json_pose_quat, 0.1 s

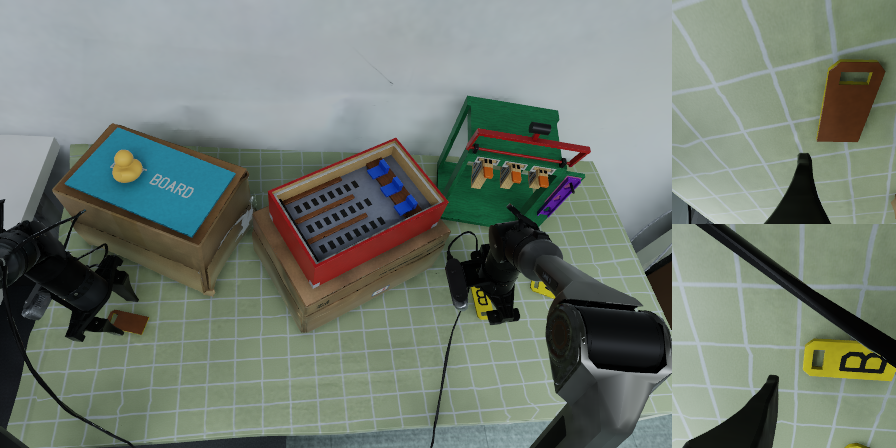R 335 -361 49, -1 -21 -98, 100 9 -3, 91. L 273 305 53, -9 -34 -94, 98 -19 -2, 55. Camera 5 2 849, 51 -7 -86, 1 -100 9
{"right": {"position": [0.335, -0.361, 0.049], "rotation": [0.065, 0.671, 0.734, -0.080], "gripper": 0.091}, "left": {"position": [0.273, 0.305, 0.053], "rotation": [0.104, 0.757, 0.629, -0.144], "gripper": 0.055}}

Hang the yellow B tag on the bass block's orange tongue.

{"right": {"position": [0.339, -0.366, 0.041], "rotation": [0.072, 0.676, 0.730, -0.073], "gripper": 0.092}, "left": {"rotation": [0.104, 0.756, 0.630, -0.144]}}
